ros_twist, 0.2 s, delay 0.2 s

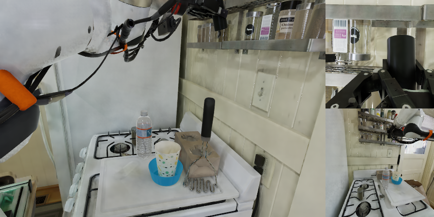R 713 -43 605, 94 -26 -22, 26 97 -3, 38. Camera 266 -540 513, 44 84 -32, 89 -45 3

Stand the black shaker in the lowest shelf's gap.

twist: {linear: {x: 0.058, y: -0.012, z: -0.019}, angular: {x: -0.09, y: -0.34, z: -0.10}}
gripper: {position: 0.000}
